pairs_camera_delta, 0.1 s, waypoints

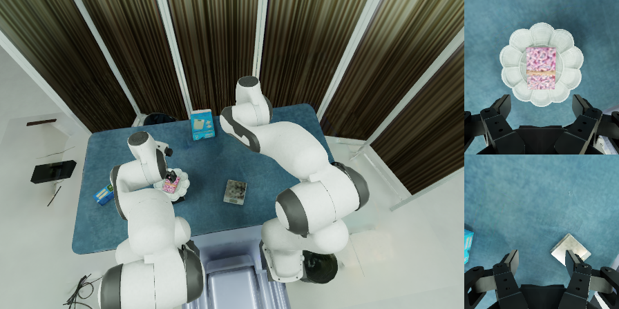R 59 -87 1118, 1 50 87, 51 74 -43, 59. L -307 108 1099, 1 50 87, 96 23 -15, 77. Camera 1233, -1 -50 -87

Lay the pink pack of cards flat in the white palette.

R: position x=+0 y=+1 z=+0 rotation rx=-0.1 ry=+0.1 rz=+0.0 grip=+1 | L: position x=-1 y=-1 z=+2 rotation rx=-0.3 ry=-0.4 rz=-0.2 grip=+1
